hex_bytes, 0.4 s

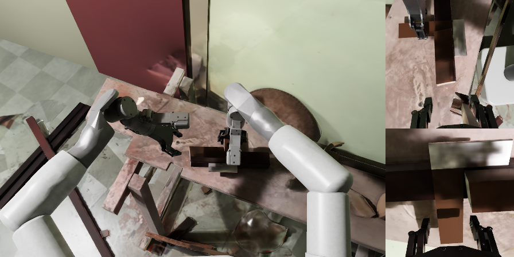R 113 1007 479, 0 100 2, -100 0 4, 58. L -69 918 430, 57 82 -1, -3 1 -100, 57. Camera 1081, -2 88 47, 100 2 0

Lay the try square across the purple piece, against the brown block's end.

80780564680080080031680080080080080080033D
